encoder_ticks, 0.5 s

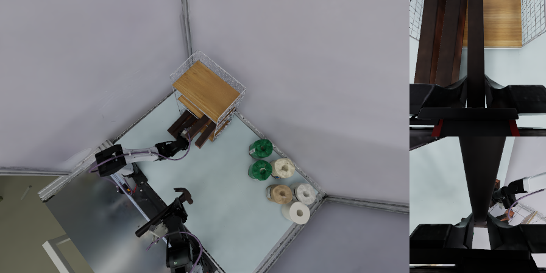R joints 64 66 68 -51 -13 -104, 136 -10 241, 8 66 -74, 8 74 67, 29. L joints -18 92 39 14 -25 -16, 383 250 48, 80 18 -57, 20 -98 -4, 34. Camera 295 -15 1124, 16 19 -97, 77 -64 0
2774,2804,2817,1471,1899,861,29,1841,3092,2489,2203,1765,1871,34

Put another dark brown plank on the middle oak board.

2774,2804,2817,1471,1899,861,0,1607,2753,2290,1999,1566,1706,0
